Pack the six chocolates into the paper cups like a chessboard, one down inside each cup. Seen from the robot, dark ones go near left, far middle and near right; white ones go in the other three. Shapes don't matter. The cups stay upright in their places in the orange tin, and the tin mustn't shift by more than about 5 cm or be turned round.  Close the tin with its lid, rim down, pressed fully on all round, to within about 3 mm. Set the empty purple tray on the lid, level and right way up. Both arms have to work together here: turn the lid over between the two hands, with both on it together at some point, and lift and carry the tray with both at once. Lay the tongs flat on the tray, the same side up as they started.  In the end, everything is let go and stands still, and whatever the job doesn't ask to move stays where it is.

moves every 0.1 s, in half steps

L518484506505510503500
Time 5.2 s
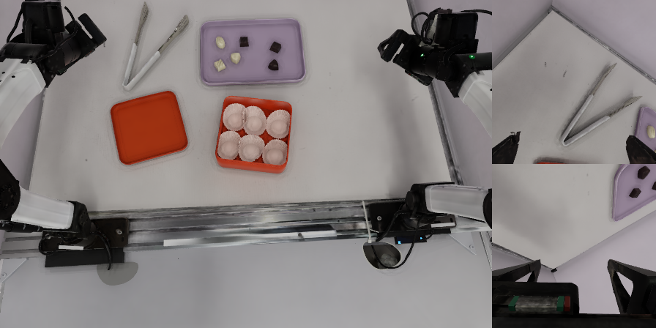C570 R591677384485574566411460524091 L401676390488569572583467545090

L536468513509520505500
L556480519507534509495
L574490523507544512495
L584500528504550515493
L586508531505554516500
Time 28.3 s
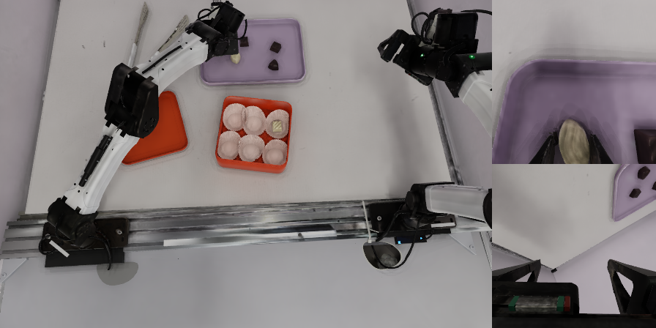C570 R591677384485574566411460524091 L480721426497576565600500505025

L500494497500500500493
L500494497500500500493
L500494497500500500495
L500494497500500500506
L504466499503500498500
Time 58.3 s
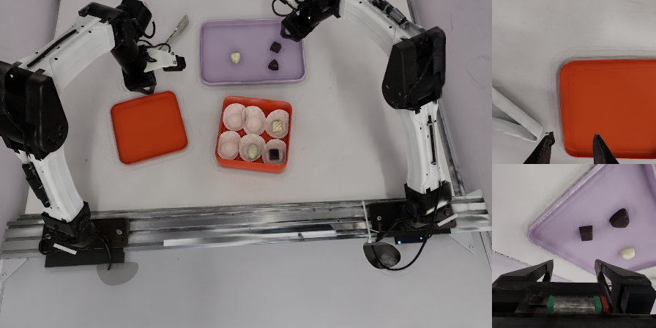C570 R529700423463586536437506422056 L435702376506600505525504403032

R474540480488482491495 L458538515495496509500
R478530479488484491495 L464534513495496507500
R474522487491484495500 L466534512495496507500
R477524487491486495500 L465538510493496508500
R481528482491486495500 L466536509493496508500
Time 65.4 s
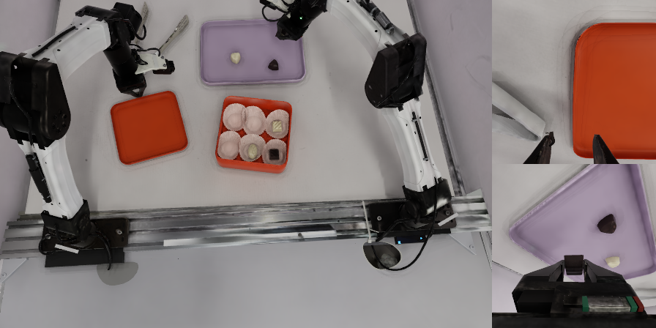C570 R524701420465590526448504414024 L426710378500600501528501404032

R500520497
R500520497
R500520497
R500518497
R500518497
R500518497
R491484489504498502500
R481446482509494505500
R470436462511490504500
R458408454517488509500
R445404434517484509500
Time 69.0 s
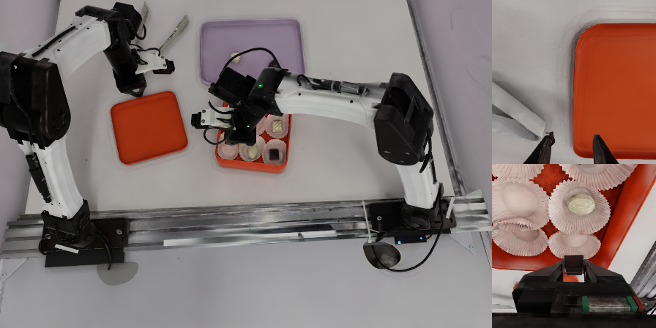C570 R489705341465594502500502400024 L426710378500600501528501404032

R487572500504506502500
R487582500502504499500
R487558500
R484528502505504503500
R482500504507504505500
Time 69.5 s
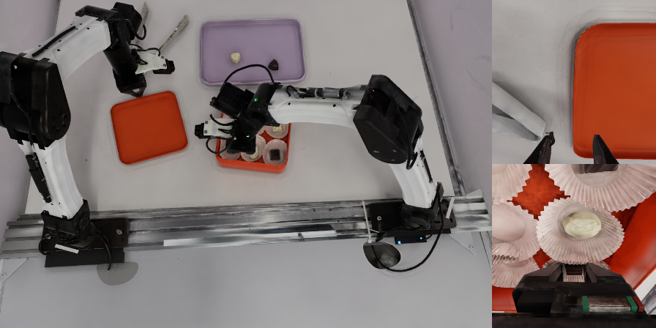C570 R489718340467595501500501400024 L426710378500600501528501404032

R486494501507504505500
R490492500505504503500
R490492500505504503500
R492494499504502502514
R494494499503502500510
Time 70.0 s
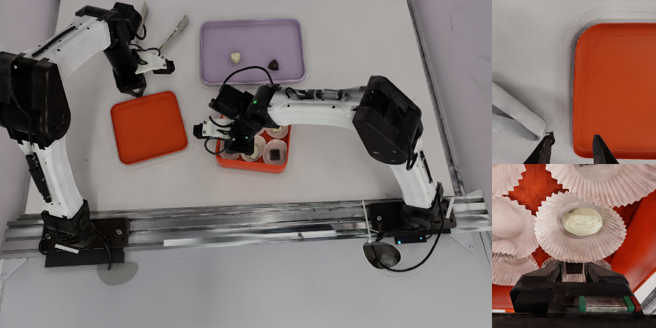C570 R488718340467594503499503400031 L426710378500600501528501404032

R496492501501502502507
R497494502
R497494502
R498494501
R498494501
R492466503502498506500
R485438507506498511500
R483414508506500513500
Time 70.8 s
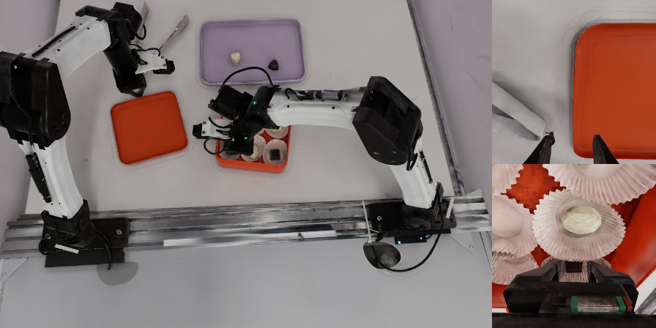C570 R487717341466594504498503400034 L426710378500600501528501404032

R482392509507500515500
R489378506506500513500
R498378501503500508500
R516390510
R529400520500502497500
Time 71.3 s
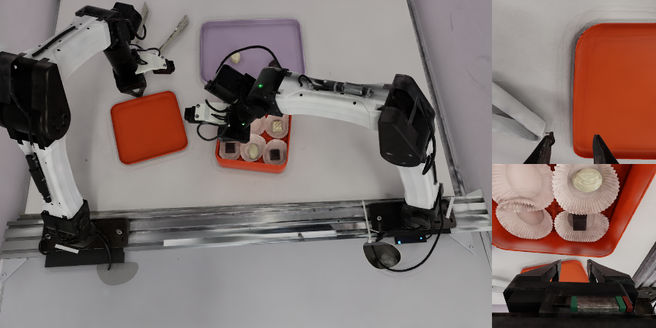C570 R484698342459591507498507400034 L426710378500600501528501404032

R543426542498506494500
R554446559499506493500
R562466578499508493500
R562478581499506493500
R555480579499504496506
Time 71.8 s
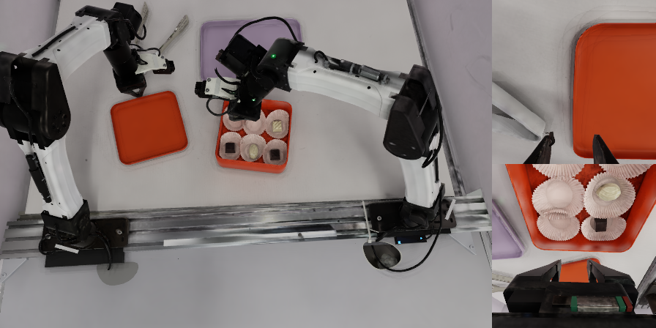C570 R492691355463592510490507401035 L426710378500600501528501404032

R548482577500502497506
R547490575499502496506
R547500575496502495500
R545512574495502494500
R547524572494502492500
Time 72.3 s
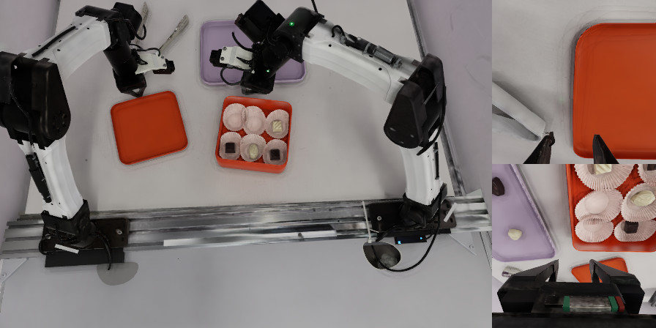C570 R500687371464592516483510402041 L426710378500600501528501404032

R546532571493502491500
R546530571492500493500
R544530572492500493506
R546532571492502493506
R545536569493502495505
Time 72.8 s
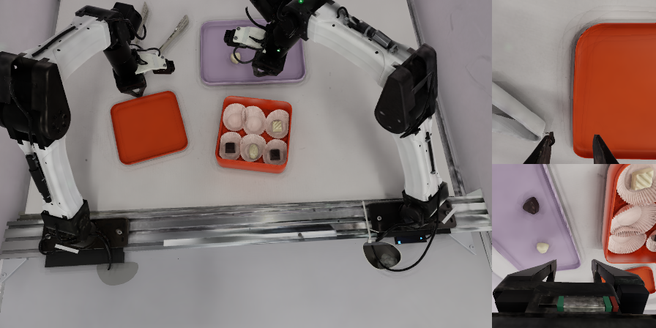C570 R508690387467593518478511403047 L426710378500600501528501404032

R545540566493502495500
R544544565492502493500
R542542566492502493500
R539552556489500493500
R537562537487500493500
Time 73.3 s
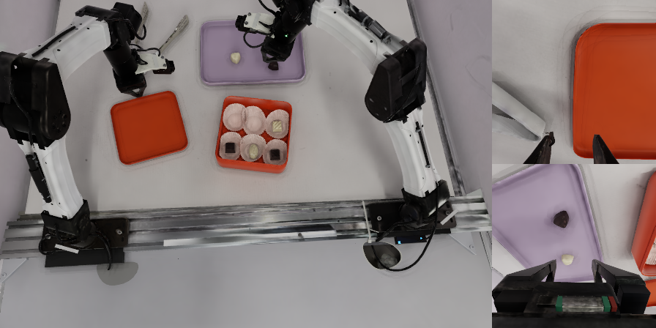C570 R514696400471594519473511404048 L426710378500600501528501404032

R535562521485498491500
R523548507487496493500
R518538506489496496505
R516532508490496497505
R520532509490498497500
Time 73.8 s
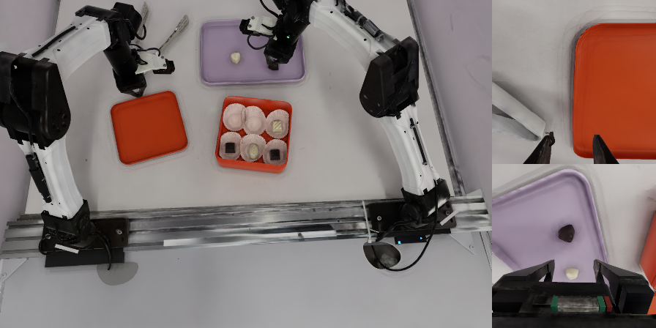C570 R517702403474595516473509404052 L426710378500600501528501404032

R521534511489498496500
R522536508488498497500
R519534505489498496500
R520534502488498497500
R517530502489498496500
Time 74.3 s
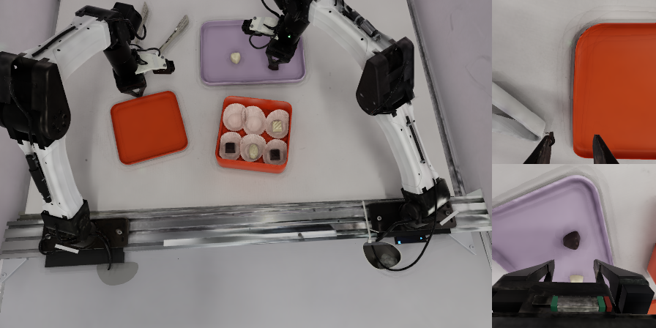C570 R518706405475596514471507404052 L426710378500600501528501404032

R515526503490498497500
R516522498490496497500
R516520495490496497500
R515518496492496499500
R513518497492498499500
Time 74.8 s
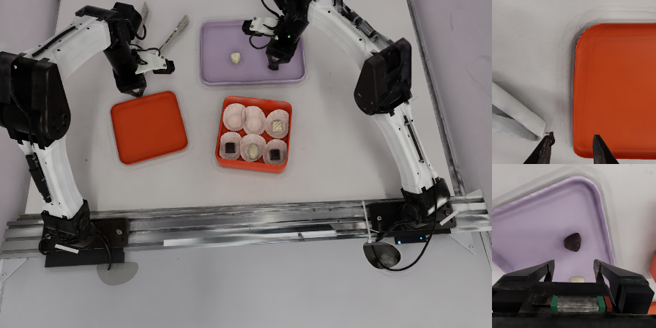C570 R519707406476596514472506404052 L426710378500600501528501404032

R513518497492498499500
R513516497493498501500
R508512497494498499500
R502506496
R498504494
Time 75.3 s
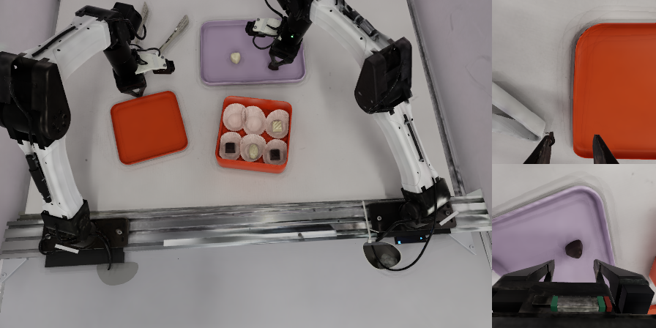C570 R521709406476597510472504404052 L426710378500600501528501404032

R496502495
R496498498
R496494501
R497494502
R498496501
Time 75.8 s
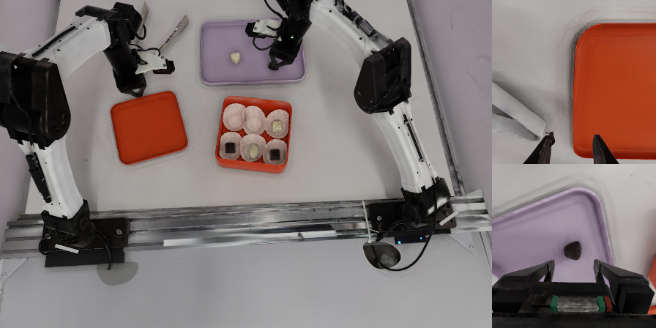C570 R521709406476597510472503404052 L426710378500600501528501404032

hold
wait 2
R498512501
R496526501
R491540502
R487548503
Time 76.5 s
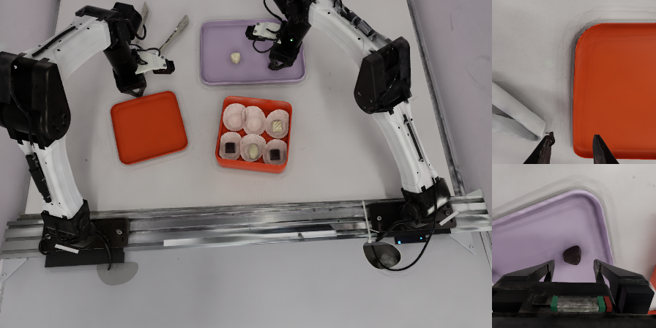C570 R521712405477597509472502404052 L426710378500600501528501404032

R484544505
R482544504
R486536501
R487528500
R488520497
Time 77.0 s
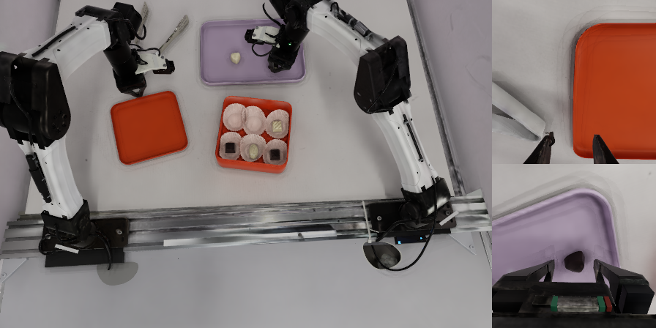C570 R520716406476597511472504404052 L426710378500600501528501404032

R489518496
R491516495
R491516495
R492516493499500498495
R495512494499500498495
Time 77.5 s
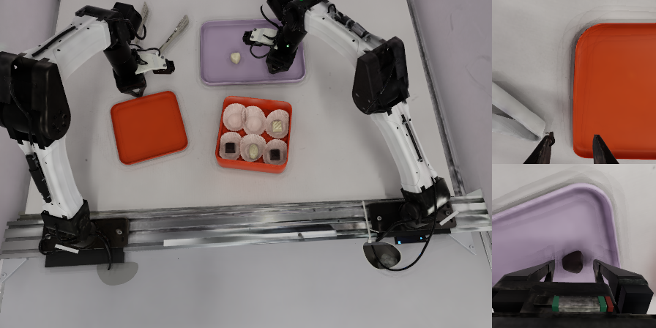C570 R519718406476596510473504404050 L426710378500600501528501404032

R500506497500500500493
R501500502500500500493
R502498503500500500493
R502494503501500502493
R502494503501500502493
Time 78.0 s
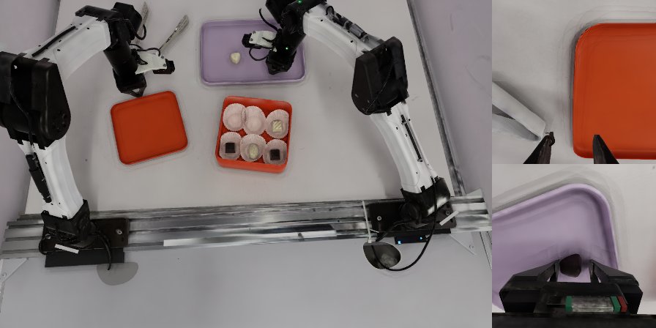C570 R519719405476597510473503404038 L426710378500600501528501404032

R502494503501500502493
R502494503500500500493
R504494502500500500493
R504494502500500500493
R503494500500500500493
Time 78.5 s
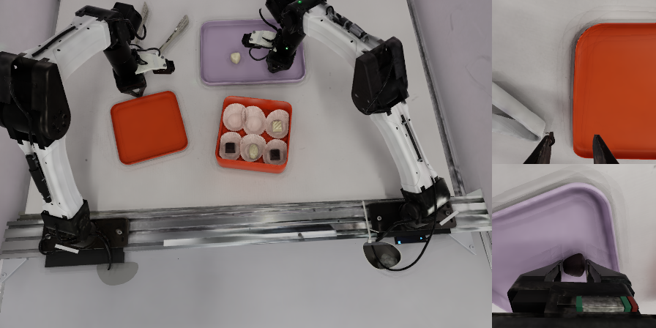C570 R519719405476597510473503404029 L426710378500600501528501404032

R501494502500500500495
R500494500500500500495
R500468503504500502506
R498444507508500507500
R499426506511500507500
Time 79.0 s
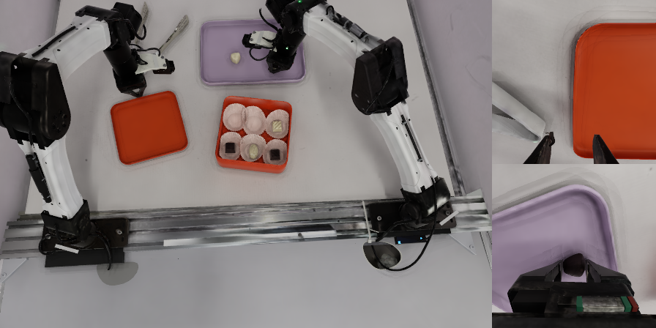C570 R519719405477597509473503404029 L426710378500600501528501404032

R499406506512500509500
R506398501511500507500
R510398497507500505500
R515416493
R517436489501500502500
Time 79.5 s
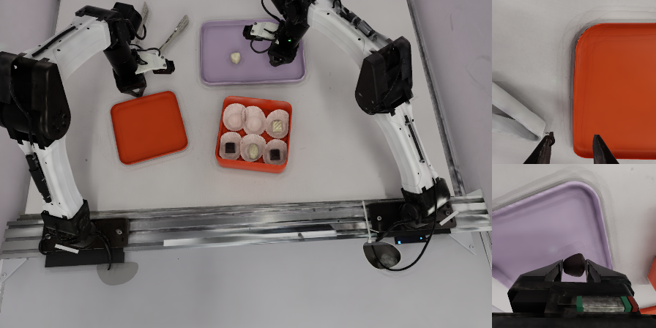C570 R519710404475596511473504404029 L426710378500600501528501404032

R520452487499502498500
R518462488
R512464493
R508464501
R507462502
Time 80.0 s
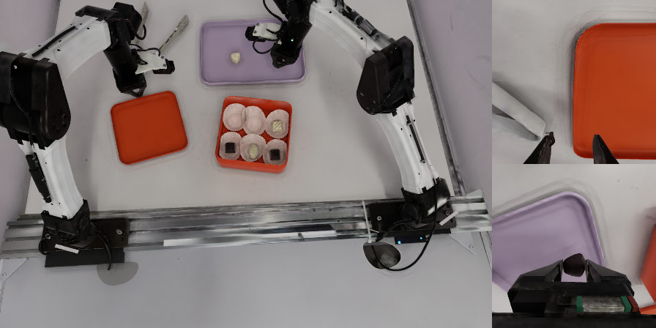C570 R521709402478597508473501404029 L426710378500600501528501404032

R507462505505500503500
R507462505505500503500
R504464505505500503500
R502470506505500503500
R498480504
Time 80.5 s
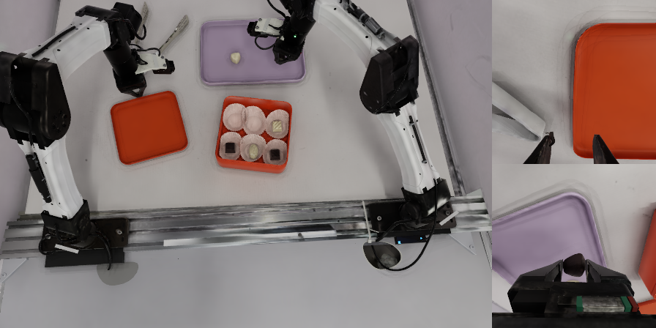C570 R522704403477597510472503404029 L426710378500600501528501404032

R497494502
R497504500
R497508500
R500508500
R499510498
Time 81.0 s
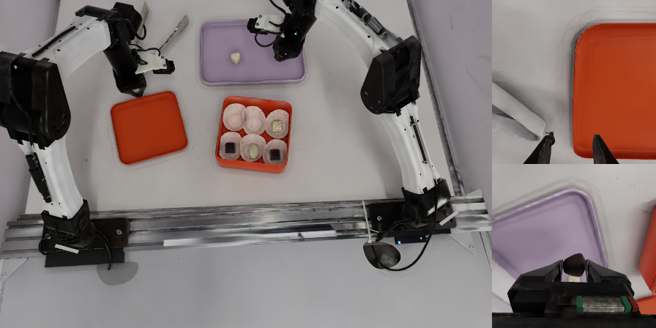C570 R522702403476596511472504404029 L426710378500600501528501404032

R499512498
R499512498
R499512498
R499512498
R499512498
R493482491504500502500
R485454484509498505500
R478444466508500507500
R470426450509500508500
R461424434509500508500
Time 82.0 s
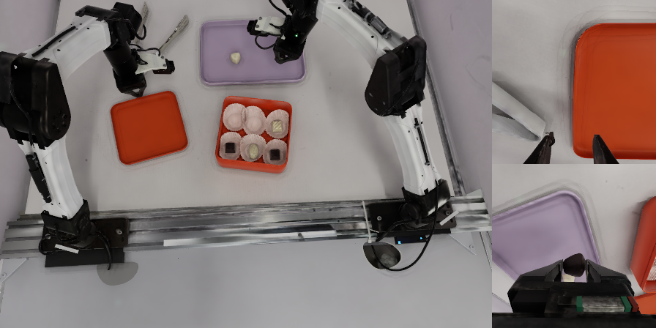C570 R521699399475596511474504404029 L426710378500600501528501404032

R456432425508502507500
R458448424507504505500
R463462427505506503500
R467470429504506502500
R468472431505508503500
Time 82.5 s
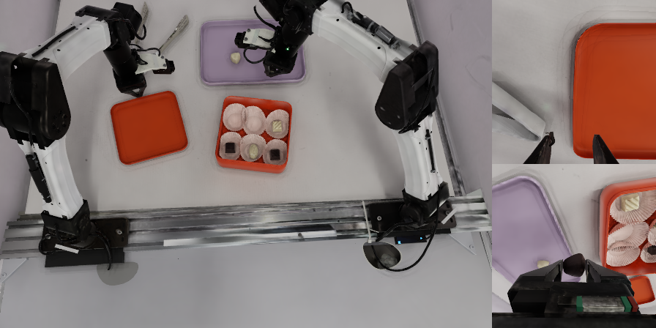C570 R514692383474596510476503403029 L426710378500600501528501404032

R467474429505508503500
R467476426505508503500
R466478428507508505500
R466484428507508505500
R468498434507510505500
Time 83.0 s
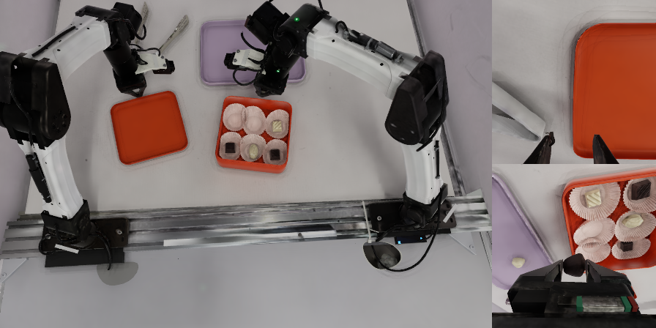C570 R508691367474596509477502403029 L426710378500600501528501404032

R468506441507510505500
R471528457507510505500
R475542471507510505500
R481556489507510505500
R484562502508508507500
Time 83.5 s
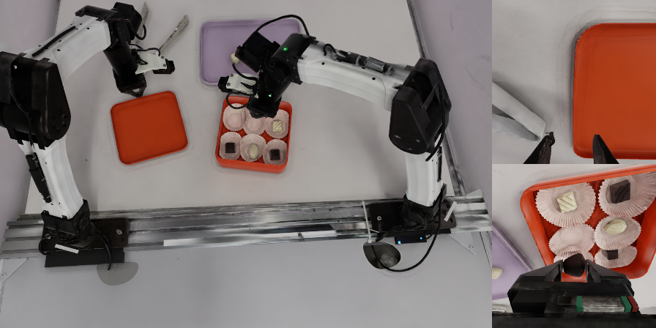C570 R505700358475597507476501403029 L426710378500600501528501404032

R488568507507508505500
R489578506507506502500
R492584503504506499500
R496596501502504496500
R496578501501504494500
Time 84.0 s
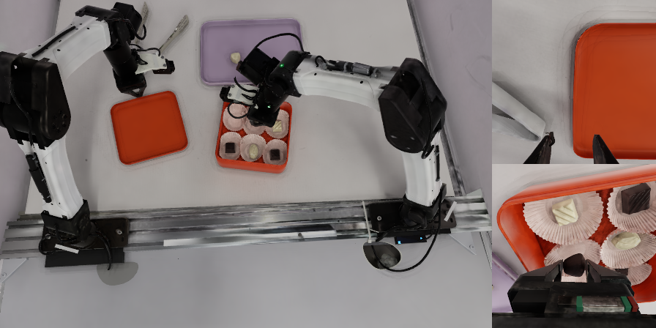C570 R505712358475596508475501403029 L426710378500600501528501404032

R496552501
R496526501
R496514501
R497514500
R499516498
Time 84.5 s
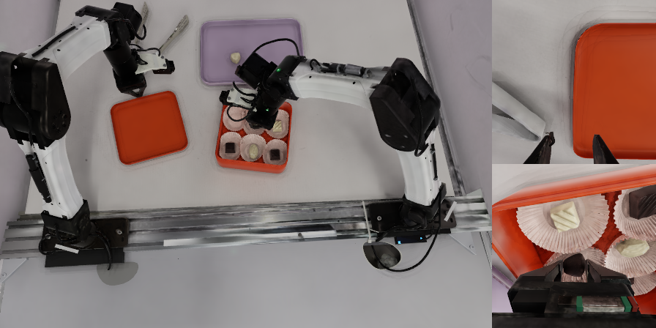C570 R505716359475596509474502403029 L426710378500600501528501404032

R500516497502504499514
R502516496500502497510
R503512498499502498507
R502506499
R503504500
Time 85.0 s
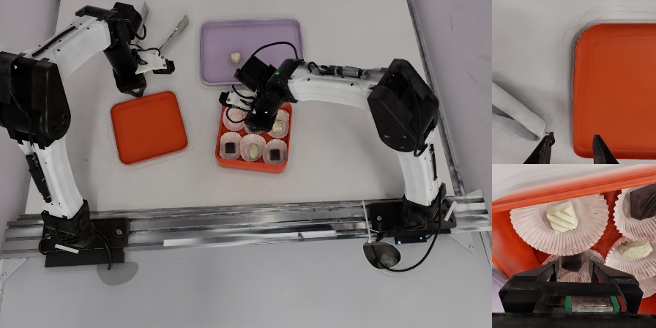C570 R504717358475596510473503404039 L426710378500600501528501404032

R503504498
R503502498
R497476502502500503500
R491448507506500508500
R489424509507500509500
R489402509507500509500
R489376509509500511500
R489358509509500511500
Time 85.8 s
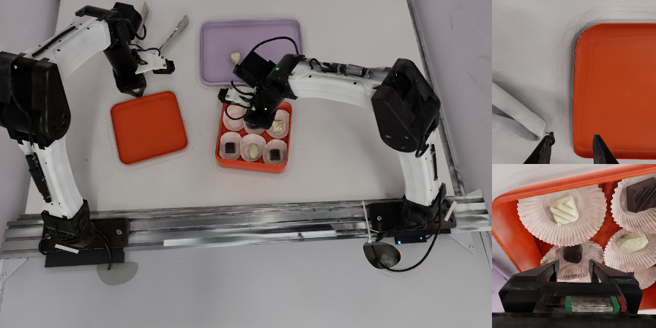C570 R504712359475596510473503404039 L426710378500600501528501404032

R494354515508504514500
R501362520507506512500
R503386539507514512500
R502404557508520514500
R497424577510526515500
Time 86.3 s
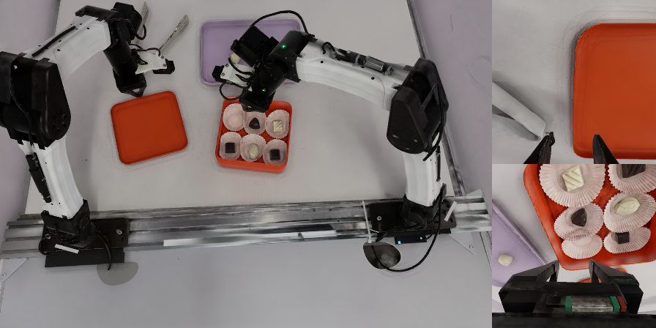C570 R500695364469594516468505405039 L426710378500600501528501404032

R498442591511530517500
R494462596510530515505
R490480594510530515505
R483484598511530517505
R478480601513532520500
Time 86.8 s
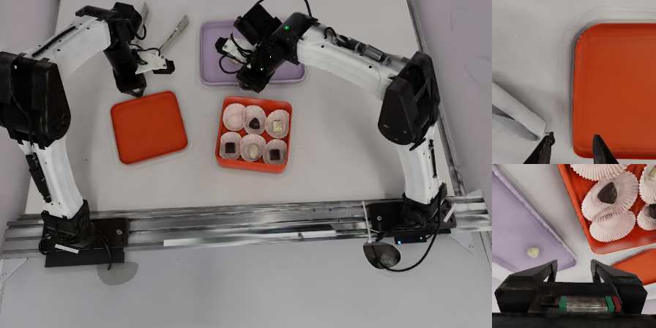C570 R499693378467591524452506412045 L426710378500600501528501404032

R476474605516532523500
R476474608517532525500
R478480607517532525500
R478482607517532525500
R479492603517532525505
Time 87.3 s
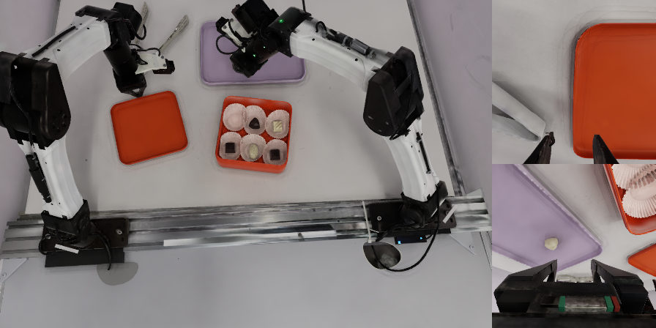C570 R496696393464587535437505422046 L426710378500600501528501404032

R480498600516530523505
R485508588514528517505
R488510578512524516500
R492506565510520513500
R495490552510514513500
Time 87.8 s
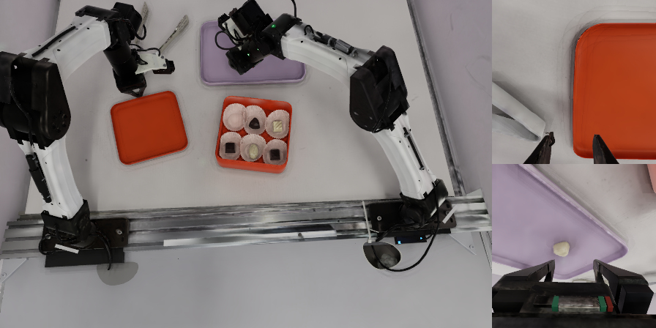C570 R494706403466585540428504431051 L426710378500600501528501404032

R496482549511512511500
R496478547511510511500
R496478547510510510500
R498482545509510508500
R499484544509510508500
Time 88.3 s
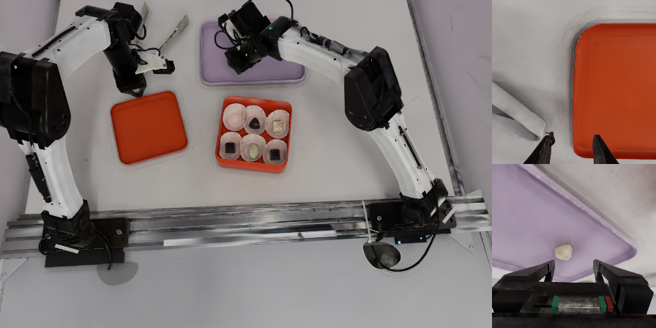C570 R493709405466584542425503434051 L426710378500600501528501404032

R503484539508510507500
R503482539509508508500
R501480540511508507500
R500474538511508507500
R501472537511506507500
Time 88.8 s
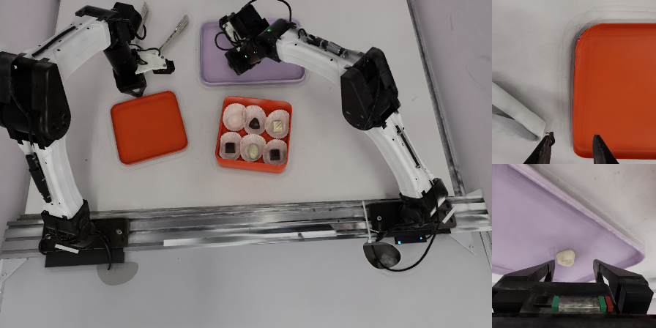C570 R493712406468585542424503436051 L426710378500600501528501404032

R502468534511506507500
R500466533511504507500
R500466533509504508500
R502466532509504508500
R501468530508504507500
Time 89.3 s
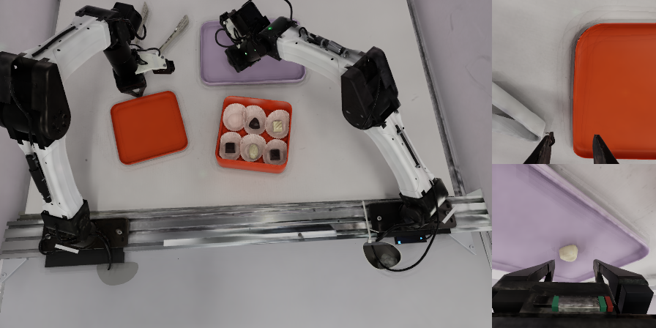C570 R494710409467583544423503437051 L426710378500600501528501404032

R501478520507502505500
R499486508
R498498497
R499504493
R499504493
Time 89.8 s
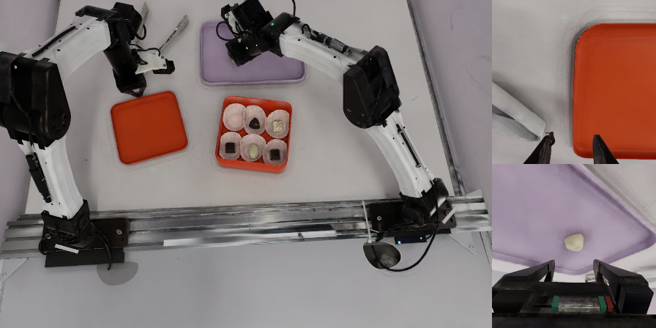C570 R494708412466581547422503438051 L426710378500600501528501404032

R499504493
R502504493
R503504495
R502502496
R500494500
R500492500
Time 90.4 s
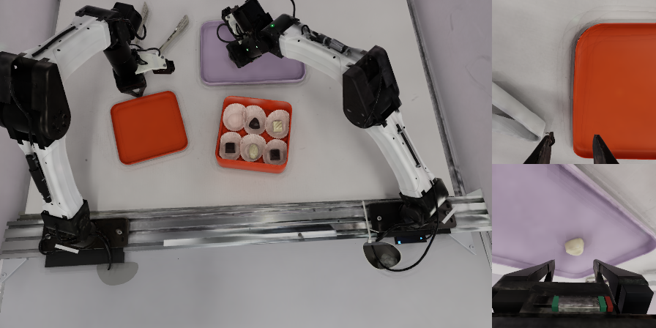C570 R494709411466582546422503438052 L426710378500600501528501404032

R500492500
R500492500
R489502509502500503500
R482512519505500503500
R477528523505500503500
R474546525504500505500
R487560513500500500500
R498564501496500495500
R502544499
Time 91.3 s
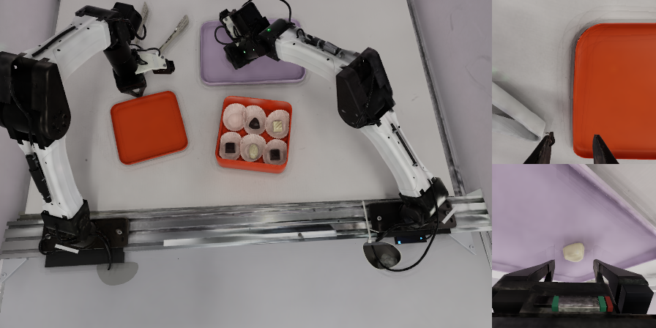C570 R492714414465581548422503438052 L426710378500600501528501404032

R500532500
R500530500
R502530499
R502530499
R502530499
R502530499498500497495
